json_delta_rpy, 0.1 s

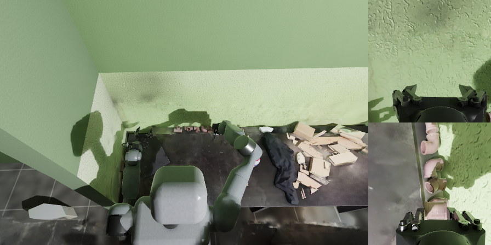R 710 -334 74, 44 4 -90, 89 -12 43, 42. L 653 219 219, 95 -13 -28, -14 -99 -1, 89. Camera -87 -47 1479, 53 -1 -85, -2 -100 1

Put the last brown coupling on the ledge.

{"right": {"position": {"x": 11.8, "y": -15.1, "z": -9.7}, "rotation": {"roll": -1.3, "pitch": -0.5, "yaw": 0.3}, "grip": 0.35}}
